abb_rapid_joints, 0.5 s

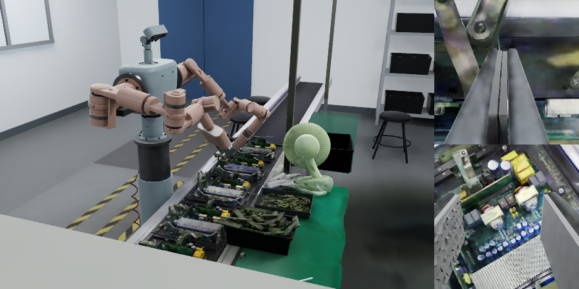R joints -8 79 4 -101 70 60 34, 374 6 203, 21 54 -81, 87 -49 -10, 39. L joints -125 -67 145 -88 -71 117 124, 269 366 47, -62 0 -79, 0 100 0, 0. Camera 946 -1677 893, -32 88 -34, 94 34 0
T_ROB_R: MoveAbsJ [-7.8,79.0,3.9,-100.6,69.5,60.3,33.7], vmax, fine, tool0;
T_ROB_R: g_MoveTo 39.0;
T_ROB_L: MoveAbsJ [-124.8,-66.9,144.7,-88.4,-71.5,116.7,124.0], vmax, fine, tool0;
T_ROB_L: g_MoveTo 0.0;

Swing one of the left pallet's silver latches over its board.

T_ROB_R: g_MoveTo 40.1;
T_ROB_L: MoveAbsJ [-124.4,-70.7,144.1,-88.4,-70.3,118.0,121.0], vmax, fine, tool0;
